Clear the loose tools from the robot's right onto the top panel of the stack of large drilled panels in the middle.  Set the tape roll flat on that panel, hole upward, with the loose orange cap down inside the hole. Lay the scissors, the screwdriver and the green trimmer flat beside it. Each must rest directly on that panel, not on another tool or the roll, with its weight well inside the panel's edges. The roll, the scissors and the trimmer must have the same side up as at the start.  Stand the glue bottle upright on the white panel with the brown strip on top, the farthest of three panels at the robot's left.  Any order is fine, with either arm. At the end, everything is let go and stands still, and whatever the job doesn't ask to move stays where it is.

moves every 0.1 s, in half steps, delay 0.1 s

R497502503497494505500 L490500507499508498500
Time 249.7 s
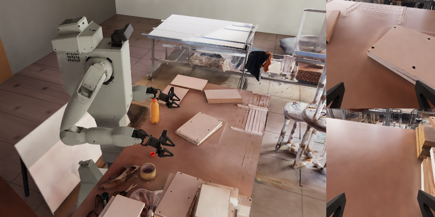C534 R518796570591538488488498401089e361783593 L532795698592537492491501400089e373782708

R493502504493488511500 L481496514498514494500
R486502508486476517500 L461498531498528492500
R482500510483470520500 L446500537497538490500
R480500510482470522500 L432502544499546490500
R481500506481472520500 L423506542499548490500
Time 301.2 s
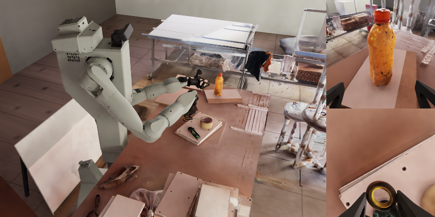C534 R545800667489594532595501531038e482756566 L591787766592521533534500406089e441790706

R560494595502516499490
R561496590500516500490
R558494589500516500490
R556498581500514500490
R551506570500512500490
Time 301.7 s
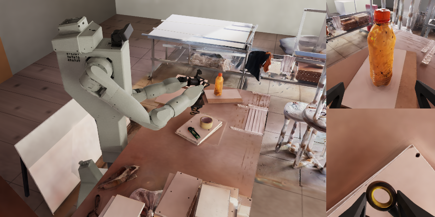C534 R560801687494594534599501516038e489753590 L591787766592521533534500406089e441790706

R541526546500508500490
R531540526500506500490
R522558504
R521572487
R509566489
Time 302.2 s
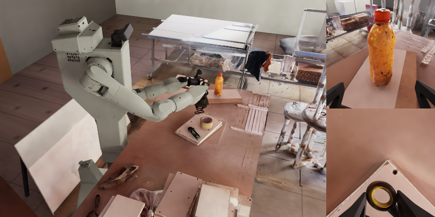C534 R570809695497594534599499511038e490751605 L591787766592521533534500406089e441790706

R499554496
R495530506
R495516510
R498506507
Re505494496
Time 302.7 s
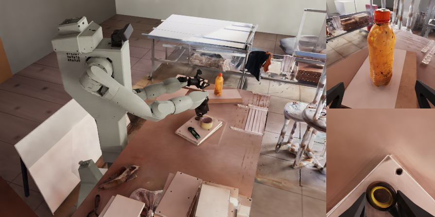C534 R571819694497594534599500510038e489752608 L591787766592521533534500406089e441790706

Re507492494
hold
R504500493
R504502493
R501502496
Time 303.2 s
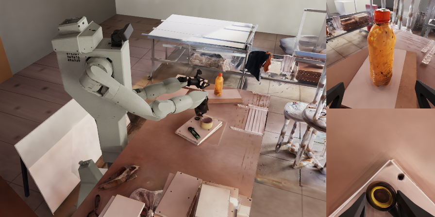C534 R570819695496594534599500511038e489751608 L591787766592521533534500406089e441790706

hold
hold
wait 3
R500500500500500500514
R501500502500500500510
R501500502500500500508
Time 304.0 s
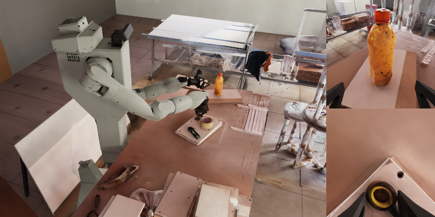C534 R570819694496594534599500510043e489751608 L591787766592521533534500406089e441790706

hold
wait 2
R500476500
R500452500
R496428495
R498414488
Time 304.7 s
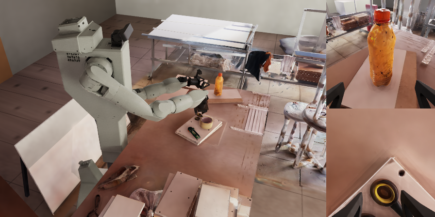C534 R569813694495594534599501510047e490751604 L591787766592521533534500406089e441790706

R486432469499496498500
R477452453
R465480431495496497500
R453500420494496500500
R443510415494496500500
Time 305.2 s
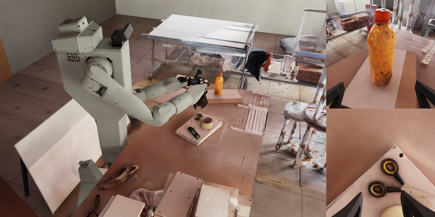C534 R565800685497594533599499513047e491750590 L591787766592521533534500406089e441790706

R442508411494496500500
R439504408494494500500
R440504405496494499500
R438504404496494499500
R433508401494496500500
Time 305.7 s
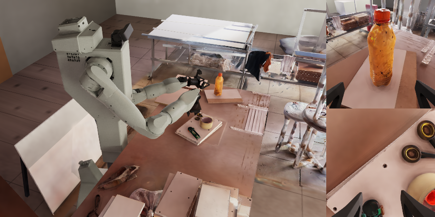C534 R550801665496596528598499518047e484754566 L591787766592521533534500406089e441790706

R431506402492496500500
R433504401494496500500
R434502401494496500500e441500409
R433504401494498500500
R429506404494498502500
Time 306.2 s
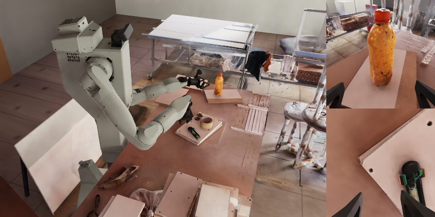C534 R533802640495597522598500522047e471753541 L591787766592521533534500406089e441790706

R431506404
R433504403494502500500
R431504404494502500500
R432502408494504500500
R434502407494504500500
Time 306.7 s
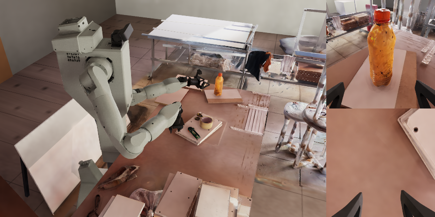C534 R518803620495598518598501521047e456749523 L591787766592521533534500406089e441790706

R434502407494506500500
R434502407494506502500
R433504410494508502475
R434504411494510502475e410466444
R434502413494510502487e407462449
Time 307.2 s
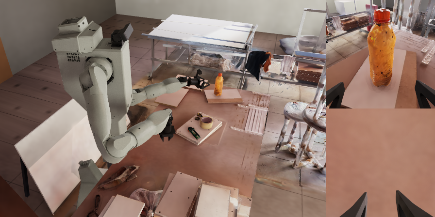C534 R504803598497599513599501516028e438741507 L591787766592521533534500406089e441790706

R430506415494510502500
R428508415494510502500
R431504418494512502500
R438500420494512502500
R439500422494512502500
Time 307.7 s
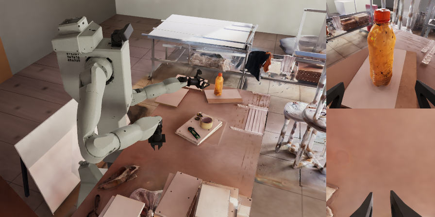C534 R490804579498599510600501506022e419728496 L591787766592521533534500406089e441790706

R441502424494512502500
R438502425494512502500
R442502426494512502500
R442500426494512502500
R442500426494512502500
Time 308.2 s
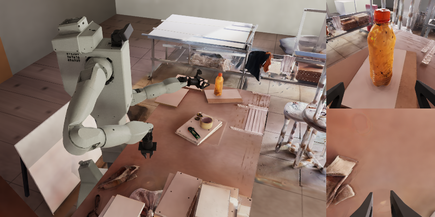C534 R477804559500600506600500494022e404707489 L591787766592521533534500406089e441790706

R440498424494512502500
R438498420494512502500
R435500417492514502500
R433498401486514502500
R428496386478512504500e483390507
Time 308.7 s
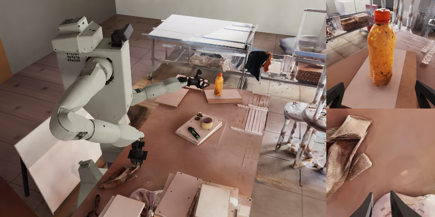C534 R465804542501600501599499483022e396687487 L591787766592521533534500406089e441790706

R425496370465510509500e496406507
R420498353453508512500e505422509
R414506346446506516500e508444506
R424508360450502515500
R450530404471500509500
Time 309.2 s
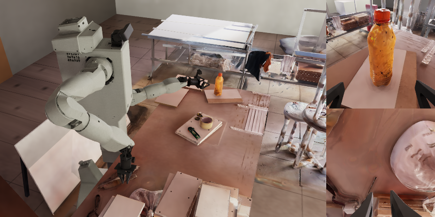C534 R449804510493595468597499477022e394670488 L591787766592521533534500406089e441790706

R461550426487500506500
R472548448
R479540467
R491520490
R499508502
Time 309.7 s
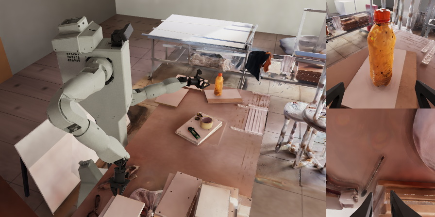C534 R442812494490590458597500477022e395672488 L591787766592521533534500406089e441790706

R499502504
R499502504
R499502504
R499502504
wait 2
R499506498500496500500
R497512497500492500500
R495516497500492500500
R495512497500494500500
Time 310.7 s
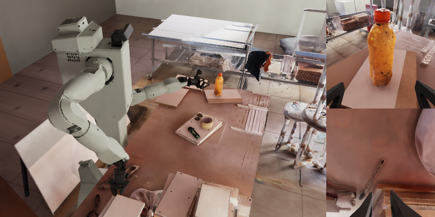C534 R442814494492591459598500481022e395673488 L591787766592521533534500406089e441790706

R496512495500494500500
R496512495500494500500
R496514493498492501500
R494516495500492500500
R494516495500494500500
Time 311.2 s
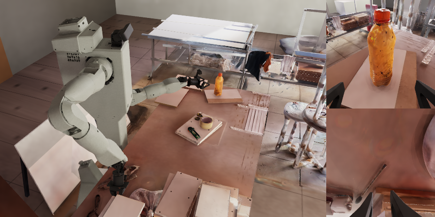C534 R441817493495591458599499487022e395675488 L591787766592521533534500406089e441790706

R494516493500494500500
R496516493500492500500
R496512495501494502500
R496510495
R498512492
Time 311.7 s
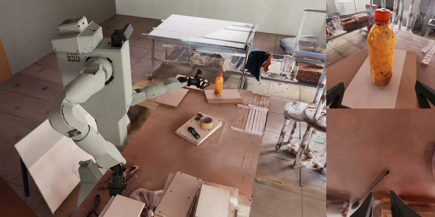C534 R440821492497591458600499492022e395677487 L591787766592521533534500406089e441790706

R499514490
R499514490
R500514492498498501500
R500514492
R498514492
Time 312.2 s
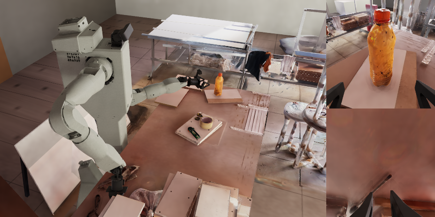C534 R440824490497591458600500493022e395680487 L591787766592521533534500406089e441790706

R498512492
R500510494
R501510498
R500512500
R498510501
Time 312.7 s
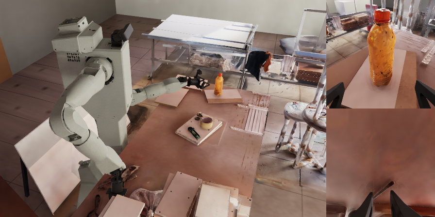C534 R440826489497591458600500493022e395682487 L591787766592521533534500406089e441790706

R499510498
R501510498
R500500500
R500500500
hold
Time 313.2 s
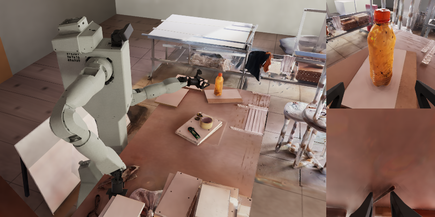C534 R440827490496591458600500493022e395683487 L591787766592521533534500406089e441790706

hold
R490502503500510500500
R481502508500518500500
R472502513501526502491
R463502517501528502491
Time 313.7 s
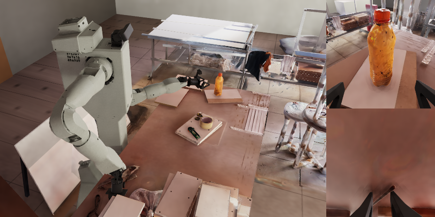C534 R439827490495590458599499485020e395684487 L591787766592521533534500406089e441790706

R463502517501528502490
R465504517501524504500
R480502510502514501490
R490502507502506501494
R490502507
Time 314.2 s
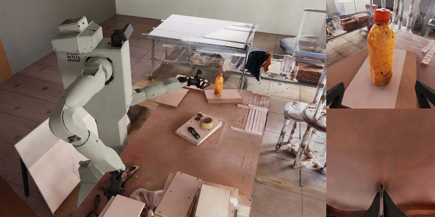C534 R434827492488590458595498468004e394684487 L591787766592521533534500406089e441790706

R490502507
R490502507
R491498513
R497492518
R506480527
R519470530
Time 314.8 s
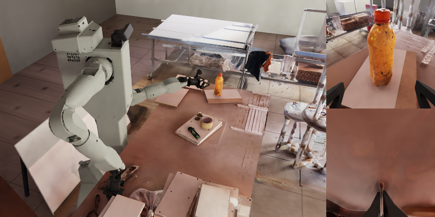C534 R432827495485591461594501467004e394683487 L591787766592521533534500406089e441790706

R524450530
R530434524
R527436515
R521450508
R513472500
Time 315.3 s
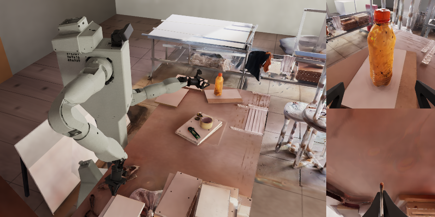C534 R435816504485591462594502467004e395678487 L591787766592521533534500406089e441790706

R509488495
R508494493
R508496493
R508496491
R508496491
R507496494
R505496496
R503498497
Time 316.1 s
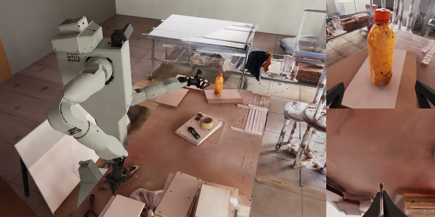C534 R436814504485591461594502467004e395675488 L591787766592521533534500406089e441790706

hold
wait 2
R501486525504498499497
R502472549508496498497
R506448590515492495497
R510432616521488494497
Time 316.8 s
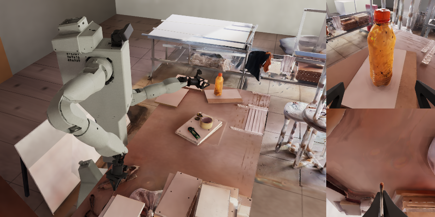C534 R436811510487592464595501469004e395674488 L591787766592521533534500406089e441790706

R527438624519472494497
R542454617513460494497
R545480599507454496497
R527498590505456503497e533560490
R525508576503458503497
